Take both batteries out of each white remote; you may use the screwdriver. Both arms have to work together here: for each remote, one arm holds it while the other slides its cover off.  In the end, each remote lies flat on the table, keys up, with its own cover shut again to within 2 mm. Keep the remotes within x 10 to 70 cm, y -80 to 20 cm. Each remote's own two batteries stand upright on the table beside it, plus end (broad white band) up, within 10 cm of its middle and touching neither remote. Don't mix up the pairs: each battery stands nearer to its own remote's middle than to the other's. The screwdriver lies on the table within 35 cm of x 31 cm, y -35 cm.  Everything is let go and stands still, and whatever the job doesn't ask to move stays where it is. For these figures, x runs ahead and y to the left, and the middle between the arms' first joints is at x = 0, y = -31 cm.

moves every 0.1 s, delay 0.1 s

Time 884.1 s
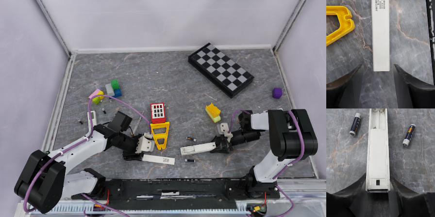C560 R535733334409539489489502599029 L468729329564576489483501401045

R503503504501500497490 L500517496
R502503504501500497490 L499515497
R502503504501500497490 L499512497
R503503504501500497490 L498510497
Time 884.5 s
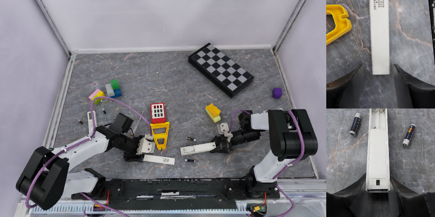C560 R535733334409539489489502599029 L468732329564576489482501402045

R503503505501500497490 L498509497
R503503505501500497490 L497509496
R503503505501500497490 L497509495
R503503505501500497490 L497508496
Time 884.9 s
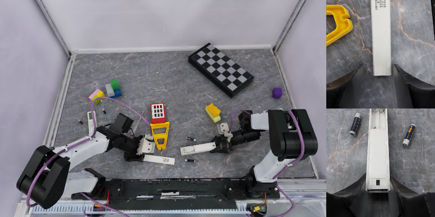C560 R535733334409539489489502599029 L468733329564576489482501402045

R503503505501500497490 L498504498
R503503504501500497490
R503503505501500497490
R503503505501500497490 L500502500
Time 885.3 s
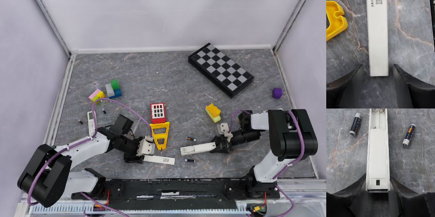C560 R535733334409539489489502599029 L468734328564576488482500402045

R503503505501500497490 L500503500
R503503505501500497490 L500503500
R503503504501500497490 L499503499
R503503504501500497490 L498503499
